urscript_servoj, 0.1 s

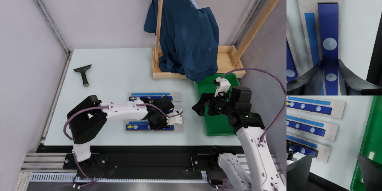R joints -5 45 38 -36 -27 -2, 226 -247 171, 69 40 -60, 28 -91 -29, 88. L joints -62 110 71 -32 10 26, 174 -45 42, 1 -38 -92, -100 -1 -1, 25. Camera -126 11 858, 51 2 -86, 1 -100 -2
servoj([-0.0891, 0.7792, 0.6614, -0.6267, -0.4739, -0.0278]) # right
rq_move(1) # right
servoj([-1.0766, 1.9113, 1.2462, -0.5603, 0.1716, 0.4574]) # left
rq_move(181) # left

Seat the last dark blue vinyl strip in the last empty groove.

rq_move(0) # right
servoj([-1.0758, 1.9325, 1.2424, -0.5365, 0.1682, 0.4596]) # left
rq_move(255) # left
